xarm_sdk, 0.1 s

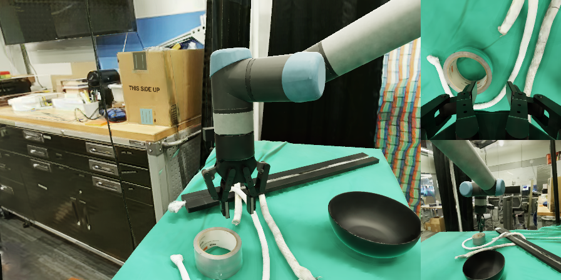R 546 179 108, -8 7 -99, -66 -75 0, 42. Camera 300 604 410, 56 -77 -31, -82 -57 -5
arm.set_servo_cartesian([545.7, 179.2, 108.4, -179.8, 6.1, -41.2])
arm.set_gripper_position(420)

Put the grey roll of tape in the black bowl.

arm.set_servo_cartesian([547.5, 182.3, 92.2, -180.0, 9.2, -41.2])
